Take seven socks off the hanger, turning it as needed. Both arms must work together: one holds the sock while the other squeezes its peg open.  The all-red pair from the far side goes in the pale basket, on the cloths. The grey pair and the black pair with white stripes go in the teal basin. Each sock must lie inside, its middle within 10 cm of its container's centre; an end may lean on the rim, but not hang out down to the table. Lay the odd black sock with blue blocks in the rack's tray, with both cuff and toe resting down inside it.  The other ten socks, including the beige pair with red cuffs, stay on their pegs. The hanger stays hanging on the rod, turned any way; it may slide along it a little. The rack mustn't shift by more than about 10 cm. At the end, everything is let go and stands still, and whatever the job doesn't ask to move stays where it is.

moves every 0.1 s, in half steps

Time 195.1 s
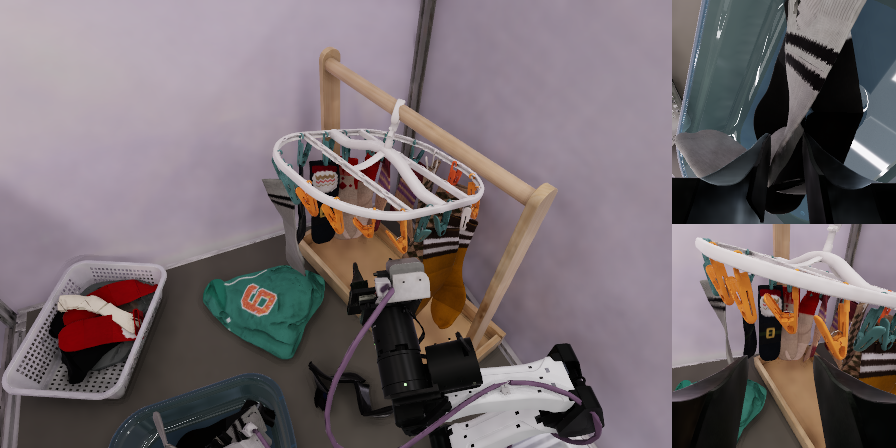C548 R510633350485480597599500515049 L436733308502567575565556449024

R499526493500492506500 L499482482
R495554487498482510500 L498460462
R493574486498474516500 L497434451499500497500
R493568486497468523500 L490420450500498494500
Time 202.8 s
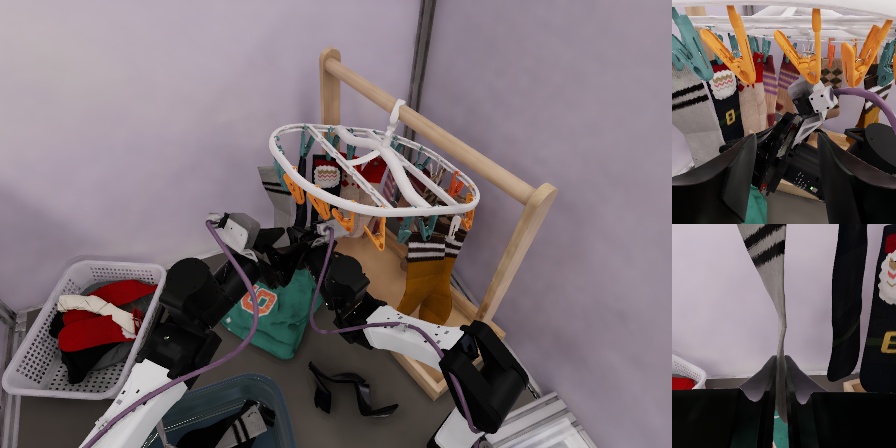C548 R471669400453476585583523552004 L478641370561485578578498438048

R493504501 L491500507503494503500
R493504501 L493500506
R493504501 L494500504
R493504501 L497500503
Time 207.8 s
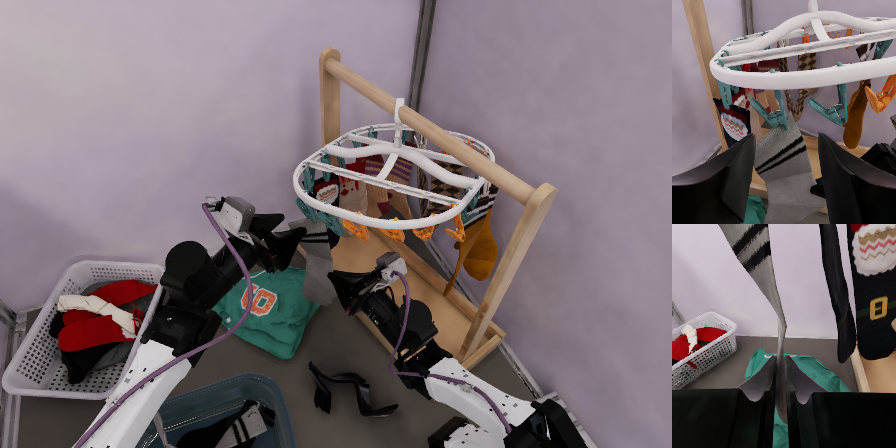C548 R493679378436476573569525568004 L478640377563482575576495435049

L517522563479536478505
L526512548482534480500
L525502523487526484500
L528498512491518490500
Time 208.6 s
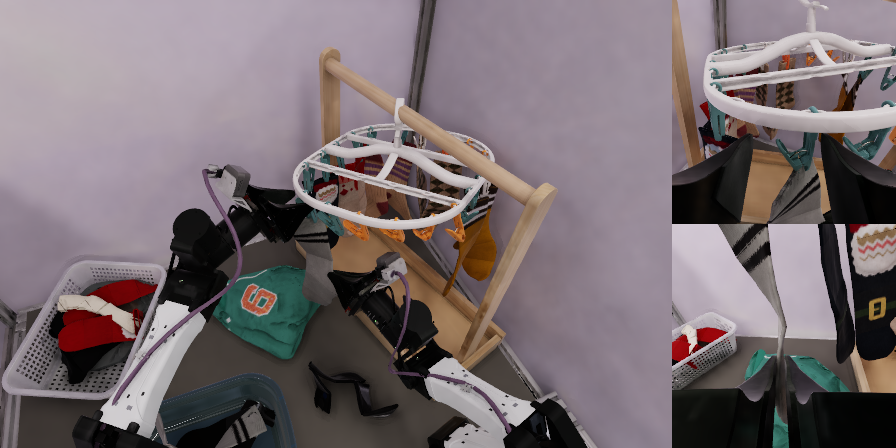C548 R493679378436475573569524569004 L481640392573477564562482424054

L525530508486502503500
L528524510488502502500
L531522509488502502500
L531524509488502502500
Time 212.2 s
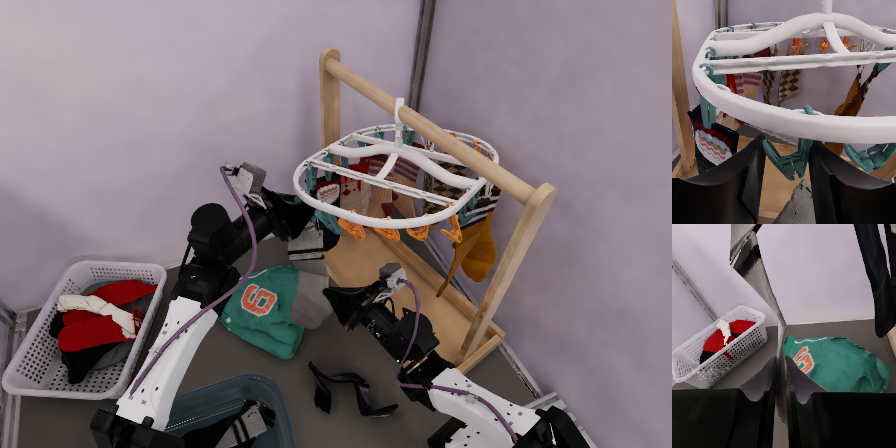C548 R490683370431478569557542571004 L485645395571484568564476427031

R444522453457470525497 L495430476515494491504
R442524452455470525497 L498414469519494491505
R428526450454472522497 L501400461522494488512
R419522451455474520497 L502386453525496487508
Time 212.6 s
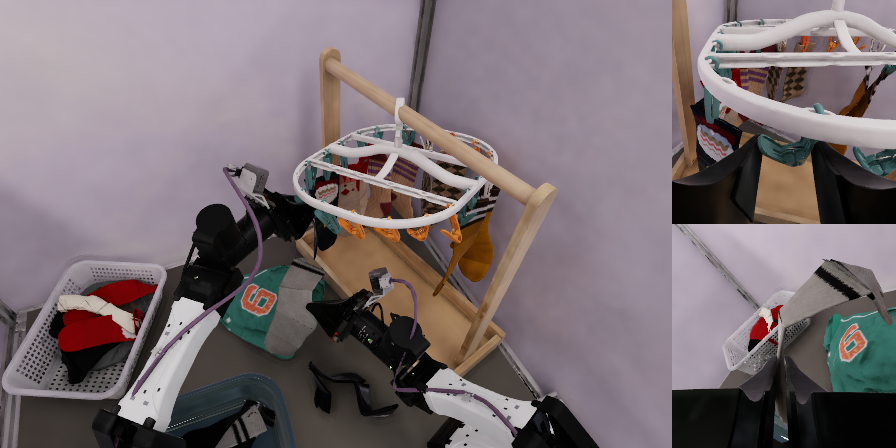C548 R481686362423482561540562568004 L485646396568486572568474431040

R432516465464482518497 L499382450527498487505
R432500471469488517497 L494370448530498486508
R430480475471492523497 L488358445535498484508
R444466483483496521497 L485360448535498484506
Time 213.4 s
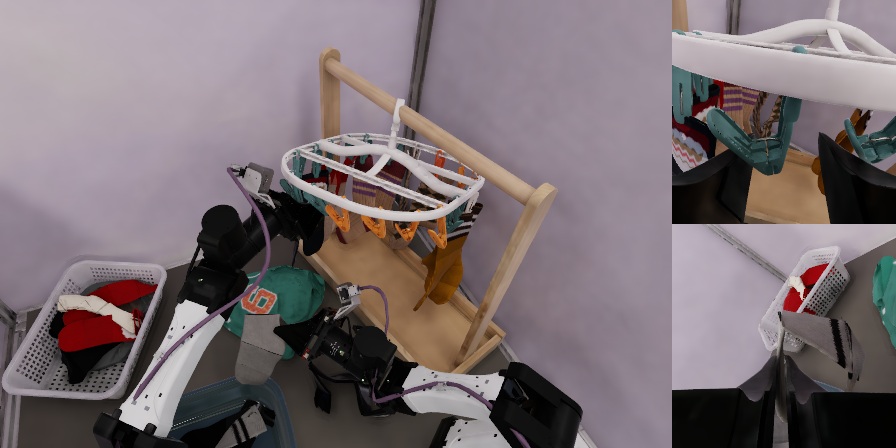C548 R465692352417491556527580553004 L487644394565485574570473434050

R427470452485494520497 L488378452531502487500
R437468450488500519497 L488378452531502487500
R443468450492506518497 L487384453531504487500
R448466448496508516497 L489386454531504487500
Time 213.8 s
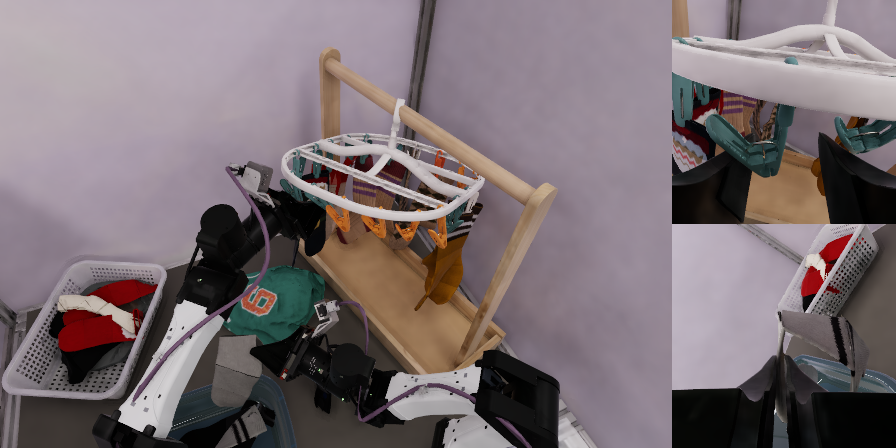C548 R455693341415492552522585549004 L487641394565484574570473434050

R450466444498510514497 L488392456531504489500
R454468444499514513497 L489404463528504490500
R458470445500514511497 L496430474523504492500
R457474441502516510497 L500466489513504495500
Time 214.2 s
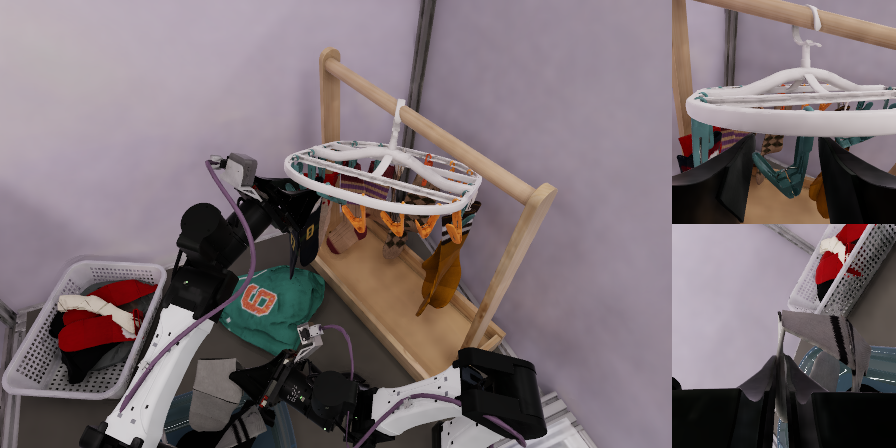C548 R448692329416491553521586547004 L485626388564472571568479430050

R460476446503516508497 L505502504
R461478449503516508497 L507526514
R473478467504514506497 L506530516493500501500
R478478476504514506497 L506530518493500501500
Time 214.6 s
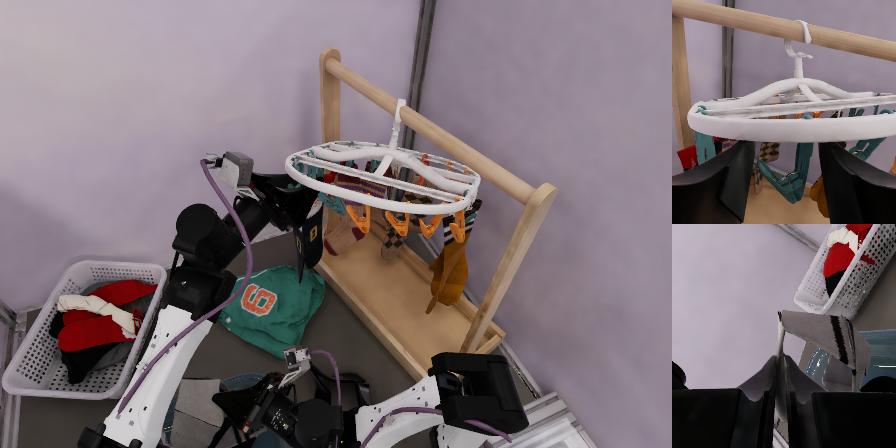C548 R443692321418490556521586546004 L485624387565469569567481429050

R479480478505512504497 L506530518493500501500
R477482473505508504497 L506530516493500501500
R476486470504506502497 L505528515493500501500
R480486474504506502497 L505528515495500502500
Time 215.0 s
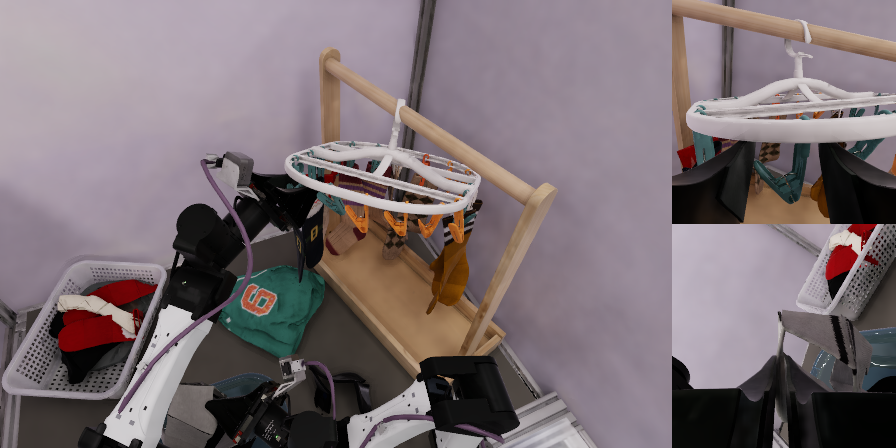C548 R440691317420489559522586546004 L485624387565469570567480429050

R481486477504506502497 L505526515
R482488480504504502497 L504522512
R482492480 L501514507
R481492479 L499506502
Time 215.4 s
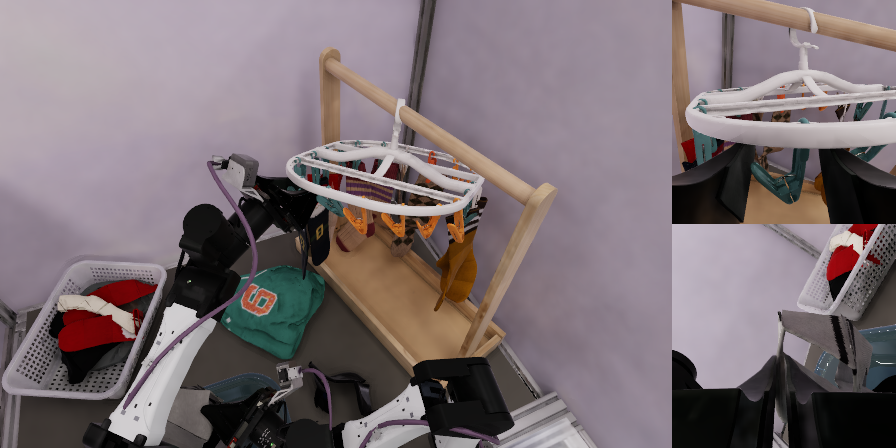C548 R439691315421489560522586545004 L486628389565471570567479429050

R482492480
R484490482 L497496497
R488490486 L497492497
R489490489 L497492497
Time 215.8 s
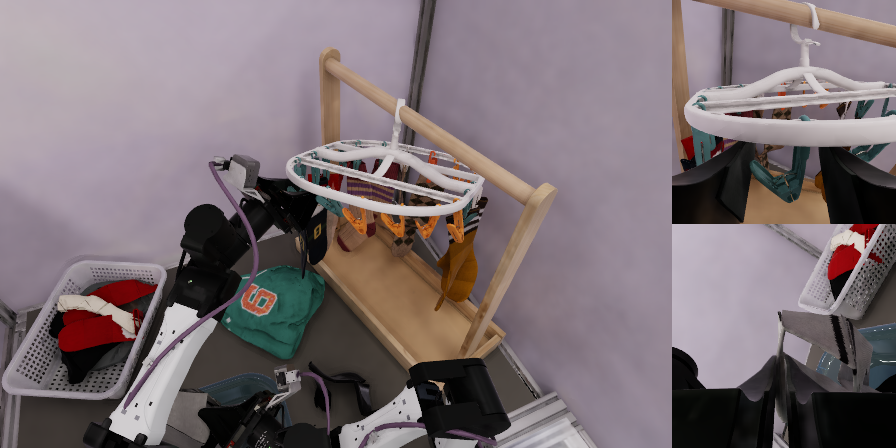C548 R439691314421489561522586545004 L486629389565472570567479429050

R489492489 L495490496
R488492488 L497490497
R488492488 L498490495
R489494489 L498492495
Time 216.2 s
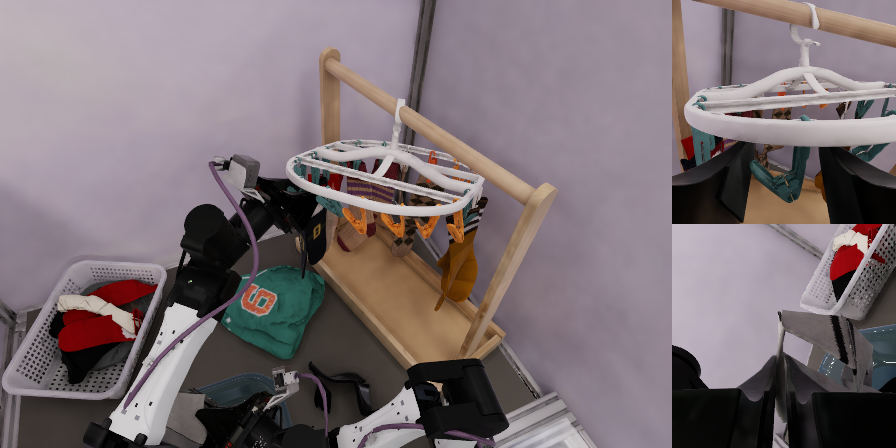C548 R438690313421488561522586546004 L486629389565472570567479429050

R493498495 L497492497
L497492497
L497492497
L497492497
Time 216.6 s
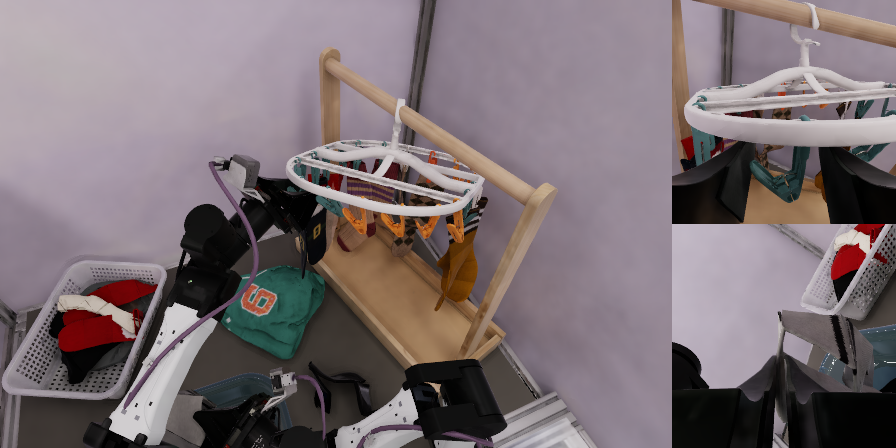C548 R437690312421488560522586547004 L486629389565472570567479429050

L498492495
L497492497
L497492497
R500530500494506493497 L497492497
R500558500488510486497 L497492497
R500588500482514480497 L497492497
R503604499478514476497 L497492497
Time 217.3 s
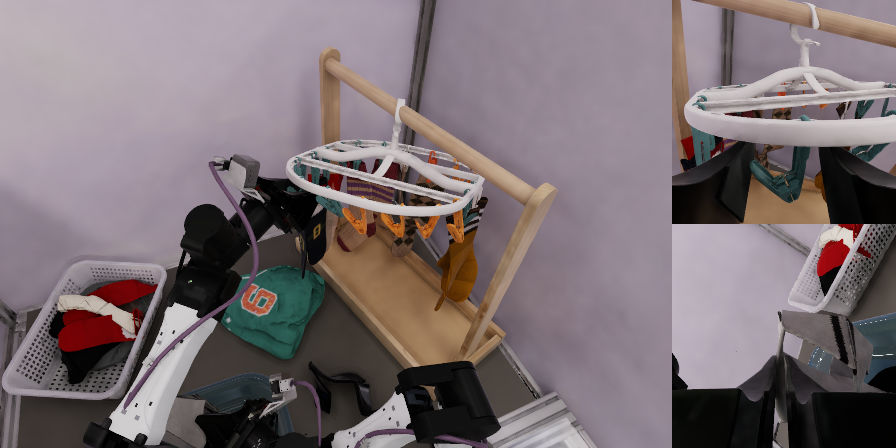C548 R437697312423494564529586543004 L486629389565472570567479429050

R504608502474518469497 L497492497
R504610502471520466497 L497492497
R506606502469522465497 L499494497
R508612501469524461497 L497494497
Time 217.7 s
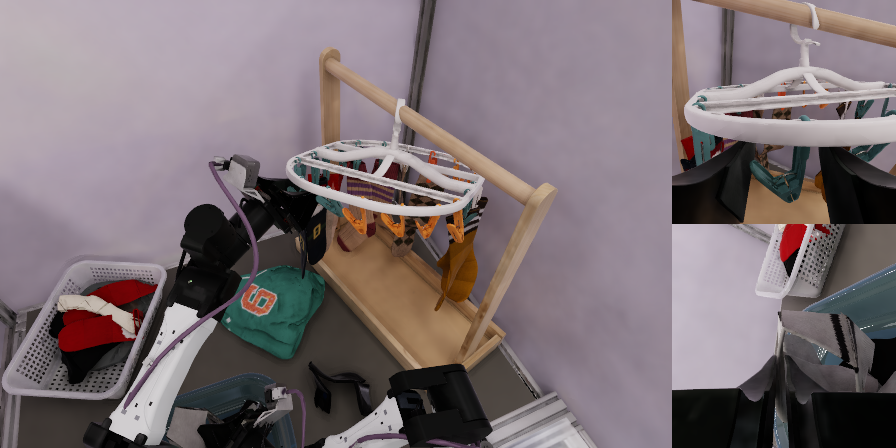C548 R435708312428511569541586529004 L486629389565472570567479429050

R516594502477520467497 L497494497
R520590504480520466497 L499494497
R526586506483518469497 L499494497
R523580507485518470497 L499494497
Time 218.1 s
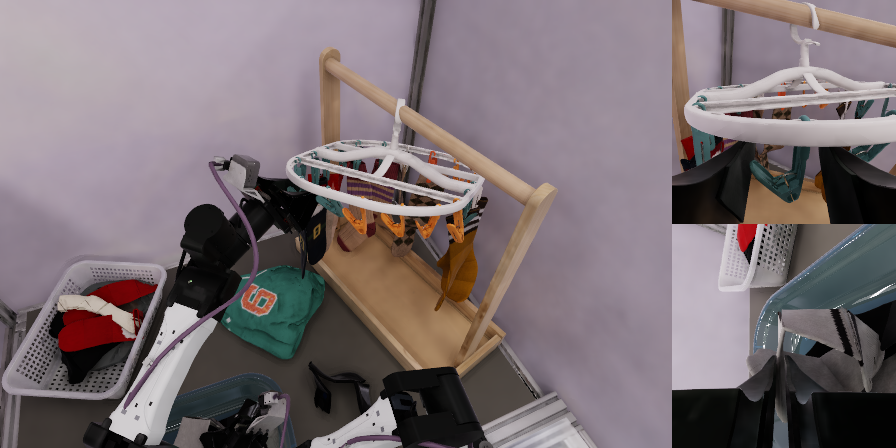C548 R434717311435527571553583516004 L486629389565472570567479429050

R525564508488516476497 L499494497
R527556509490514476497 L499494497
R527550509491512479497 L499494497
R525550508493512480497 L499496497
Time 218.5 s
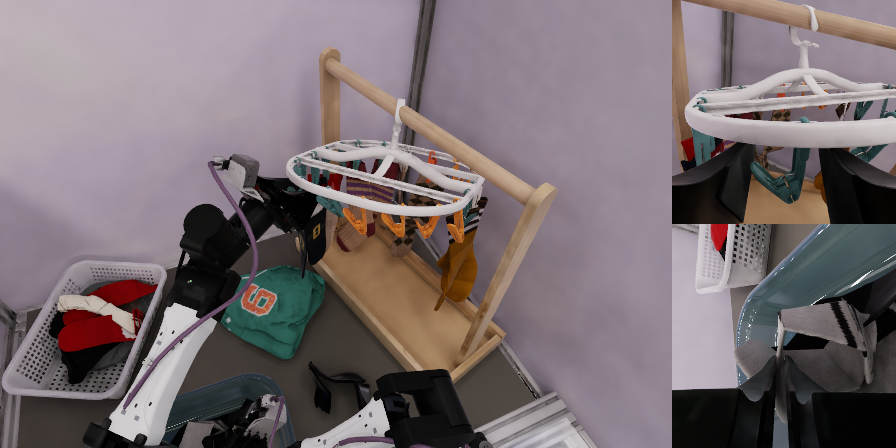C548 R434722311440535572558581509004 L486628389565471570567479429050

R525552508494512478497
R525552508494510478497
R527550507494510478497
R527548507494508478497
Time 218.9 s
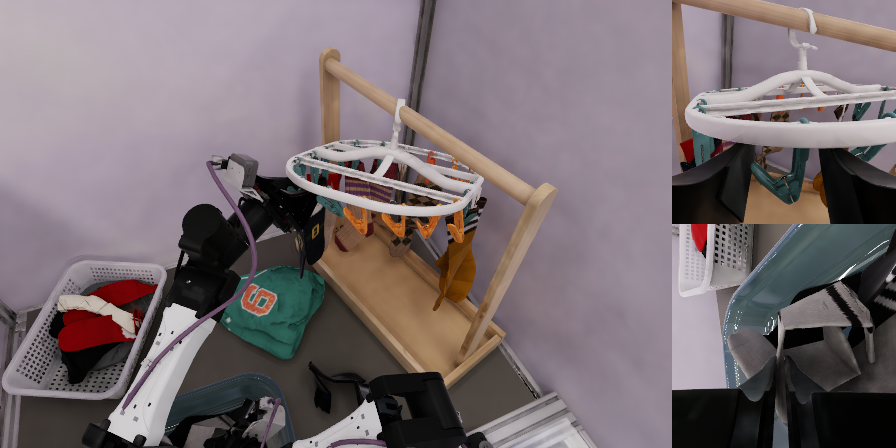C548 R434726311445541573563578504004 L486627388565471570567479429050

R527540509497508481497 L499504502
R525532508498506484497 L501504503
R524526510501506487497 L501506503
R522524509501504487497 L501504503
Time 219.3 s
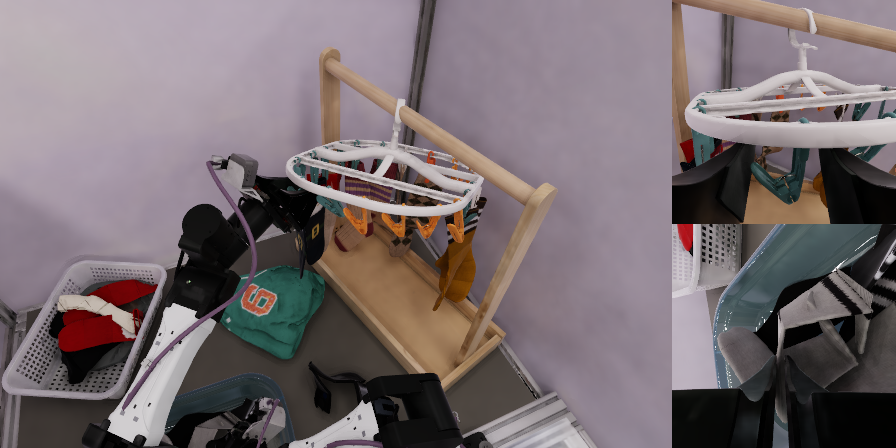C548 R435728311447544573565576502004 L486627388565471570567479429050

R522522509502504490497 L501506503
R520520510502504490497 L499504502
R518518510501504492497 L499504502
R516516509501502492497 L501504503
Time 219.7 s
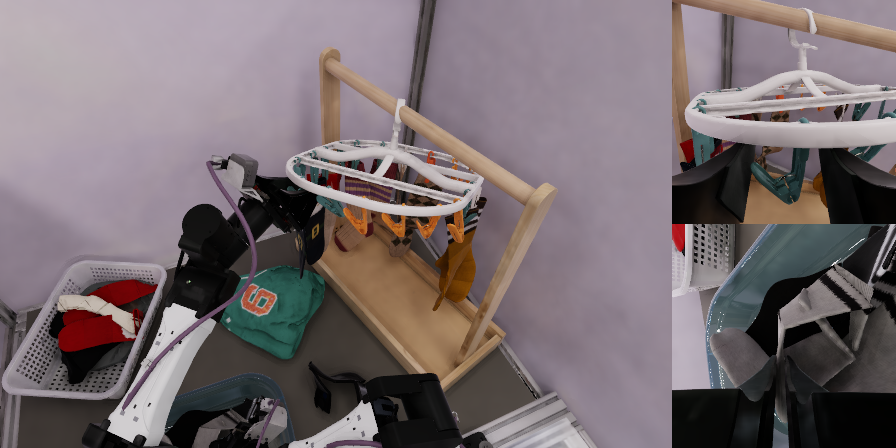C548 R436729311448545573567574501004 L486627388565471570567479429050

R512512507502502494497 L501504503
R508506506 L499504502
R506504507 L499504502
R504504506 L501504503
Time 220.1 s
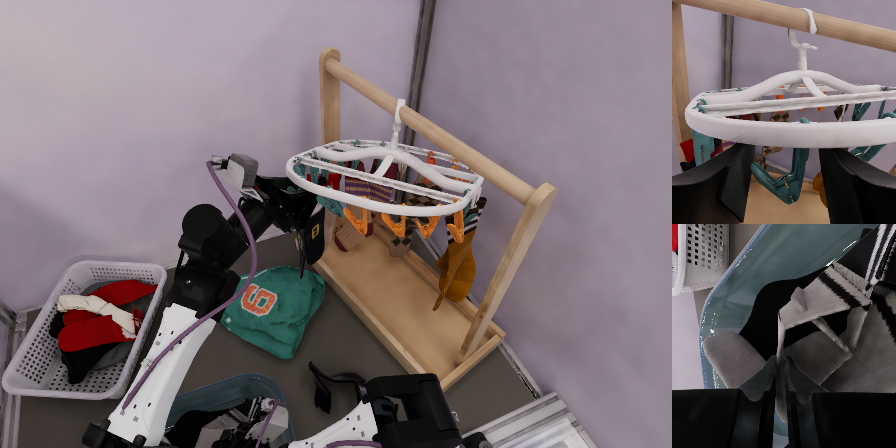C548 R437730311449546573568573502004 L486627388565471570567479429050

R504504506 L502504501
R503502503 L502504501
L499504502
L499504502
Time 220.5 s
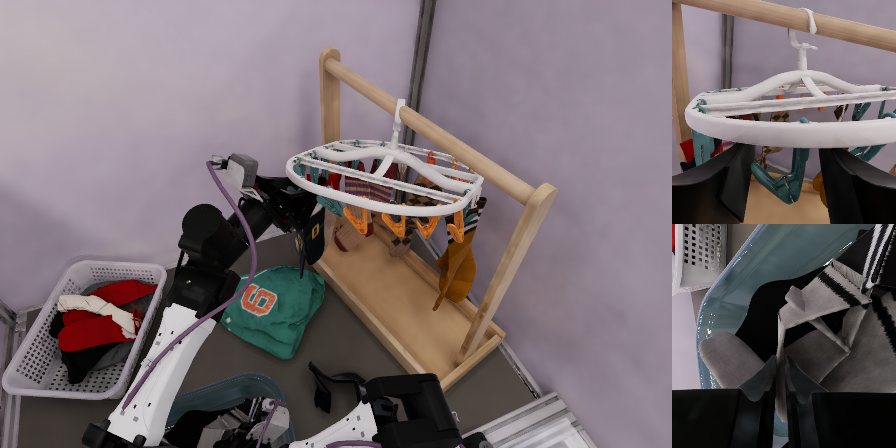C548 R438731311450546573569573502004 L486627388565471570567479429050

L499504502
L502504501
L502504501
hold
L499504502
L499504502
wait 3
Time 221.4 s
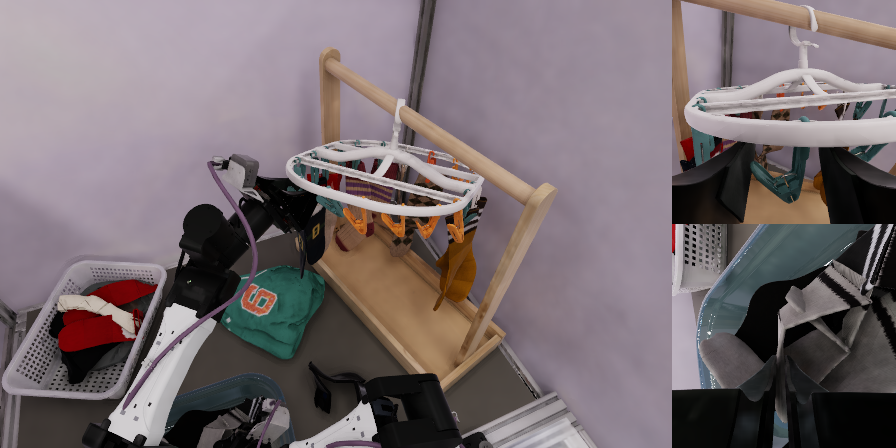C548 R438731311450546573568573502004 L486628389565471570567479429050

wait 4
R500500500500500500521
R500500500500500500521
R500500500500500500518
hold
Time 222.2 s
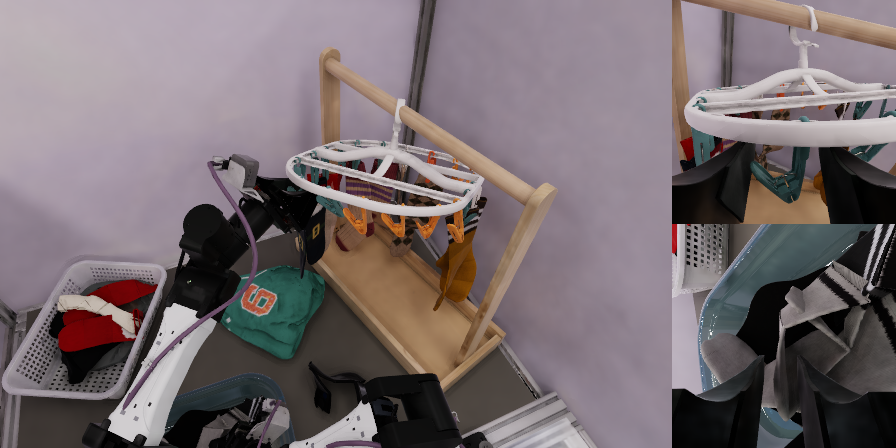C548 R437730311450545574568573502024 L486628389565471570567479429050

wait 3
R511482483
R524466464
R546448463502496494500
R559428457504488491500
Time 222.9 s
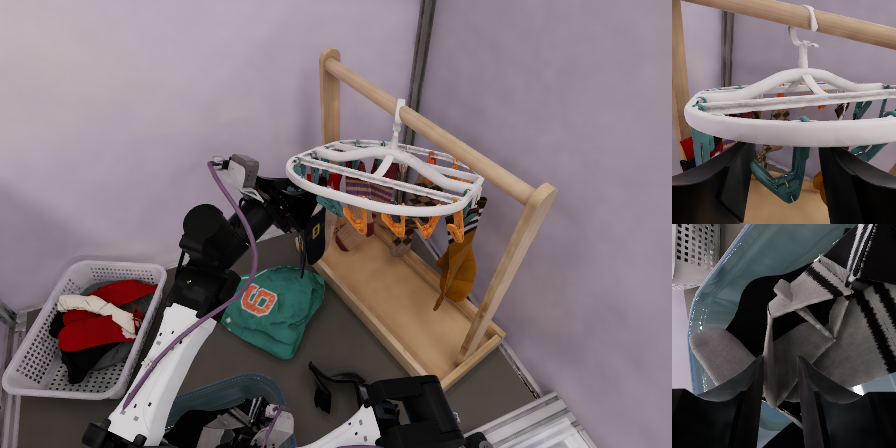C548 R441730308451546574571570503024 L486628389565471570567479429050

R568416487510482487500
R577424517515476480500
R589452535520470467500
R591472542523466460500
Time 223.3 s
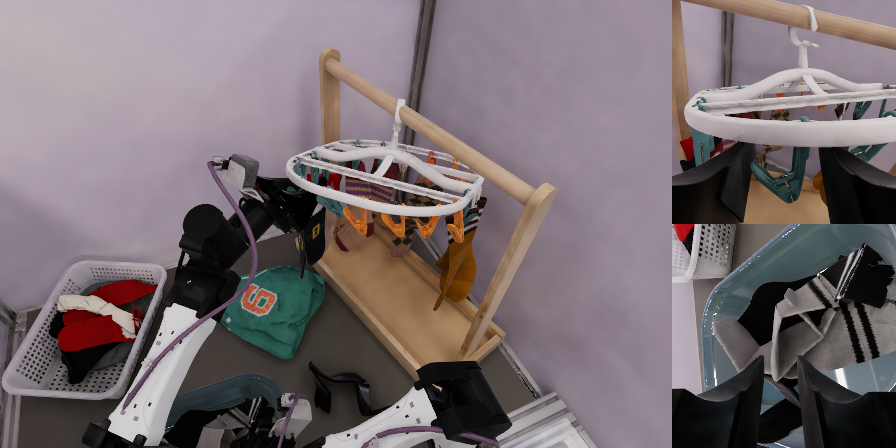C548 R452719310446545572574566514024 L486628389565471570567479429050

R561484525516472468500
R558488522514468467500
R561488519515466465500
R557494515511468468500
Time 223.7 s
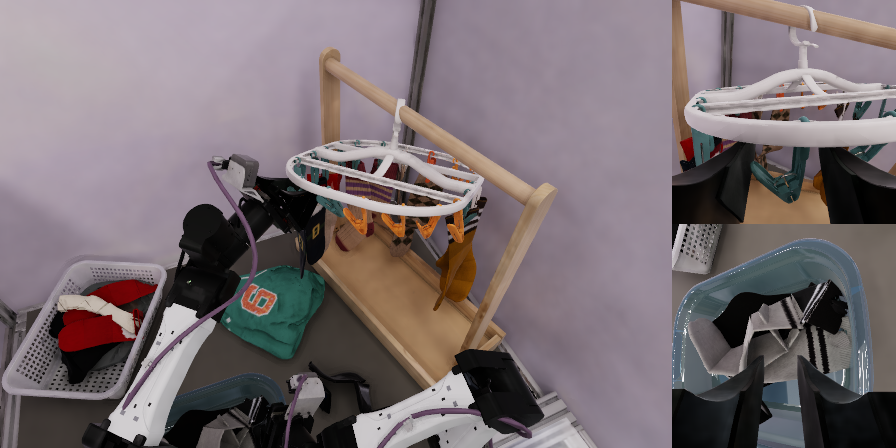C548 R462716316445546570580554527024 L486628389565471570567479429050

R561484521512468470500
R565486525513466469500
R561498519511468468500
R567494521512466466500
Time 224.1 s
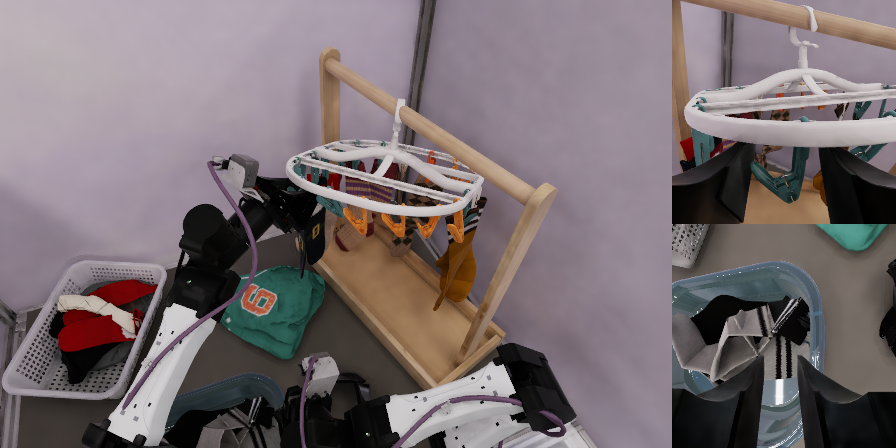C548 R471712322443547568582544538024 L486628389565471570567479429050

R568492520513464464500
R561500515510466465500
R568502520512464466505
R570508519513462464505
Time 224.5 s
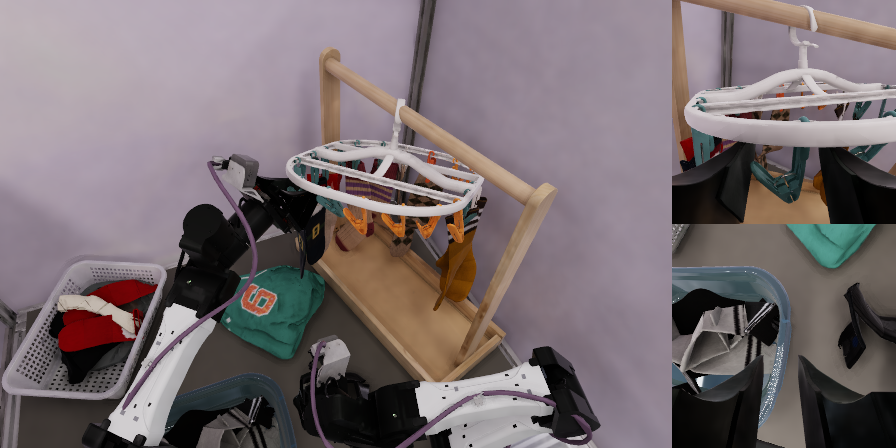C548 R480709327442550565582531549026 L486628389565471570567479429050

R566512514509464467500
R568512518509464467511
R564516514509462467511
R566524514509462467508
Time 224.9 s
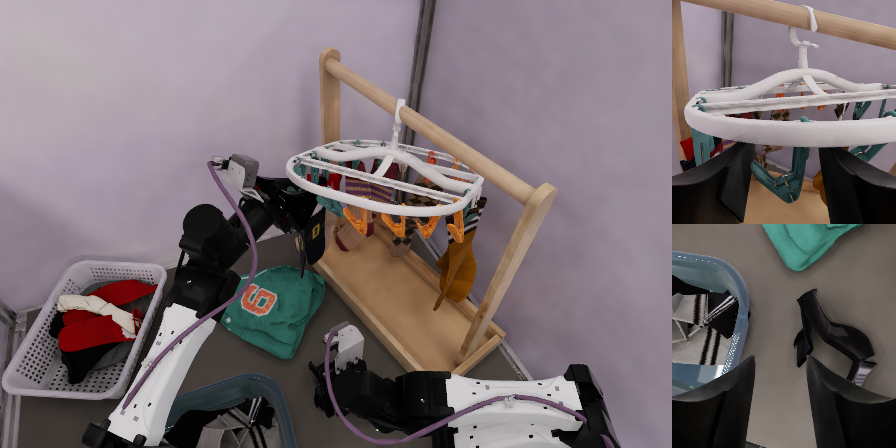C548 R491709334443553563580517557038 L486628389565471570567479429050

R545520501506468474500
R532518496504468480513
R525518493503470482513
R526520496502472484509
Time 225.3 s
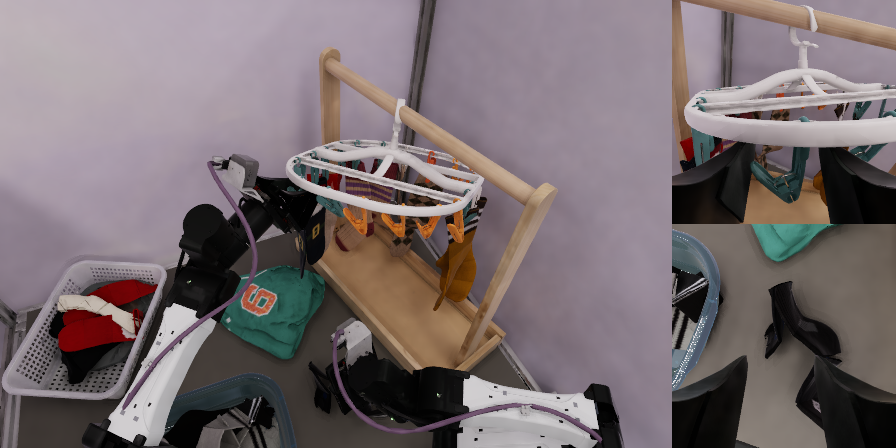C548 R498711337444556561576507564051 L486628389565471570567479429050

R525514497501476487500
R516510494500476489500
R510508491499478491500
R508508490499478493500
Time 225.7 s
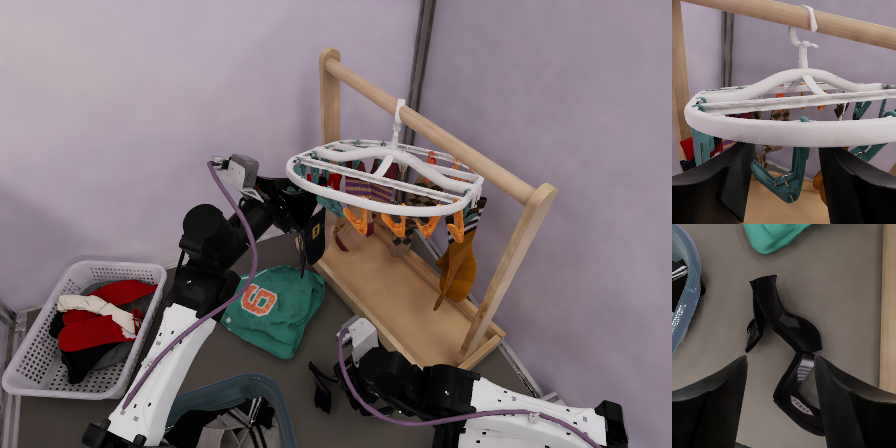C548 R502712339444558560574502568051 L486628389565471570567479429050

R508508490499480493500
R510508491498480495500
R505506489497482497500
R499506487496484498500
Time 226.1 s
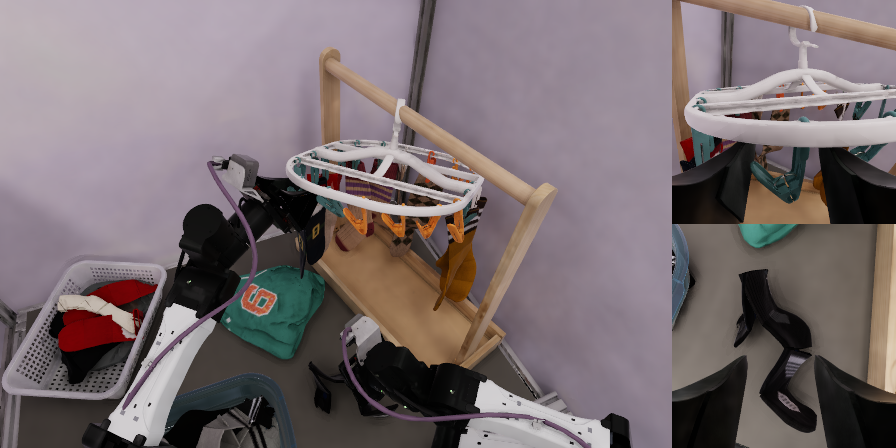C548 R505713340444559559572499569051 L486628389565471570567479429050

R494504484498484499500
R490502483497486501500
R492502484497488501500
R491500485497488503500
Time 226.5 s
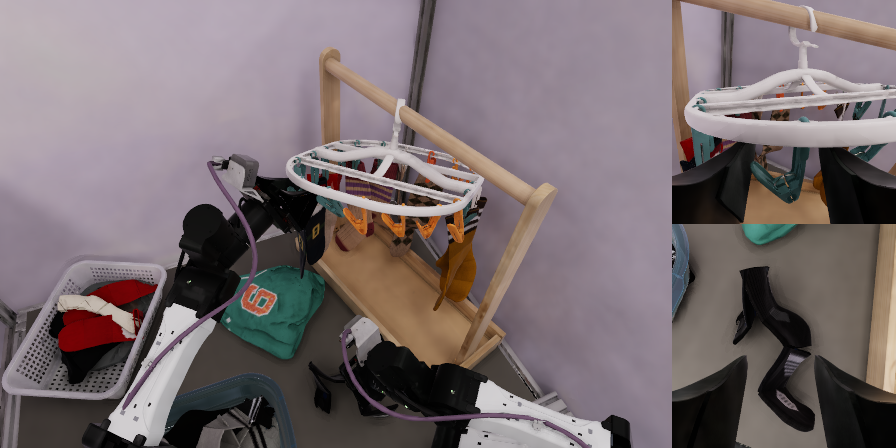C548 R505713340443559557570498571051 L486628389565471570567479429050

R492500488497490503500
R495500491497494501500
R496500494
hold
